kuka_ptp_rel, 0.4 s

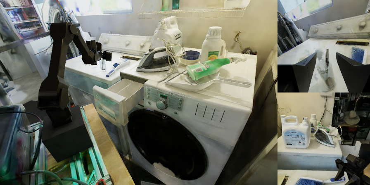R joints 58 138 77 52 -2 14, 322 537 64, 48 86 -16, 83 -51 -24, 42. Camera 97 -487 358, 37 75 -55, 87 -49 -7

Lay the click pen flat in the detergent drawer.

PTP_REL {A1 0.03, A2 3.82, A3 3.66, A4 1.67, A5 0.07, A6 0.08}
GRIP(26.7)
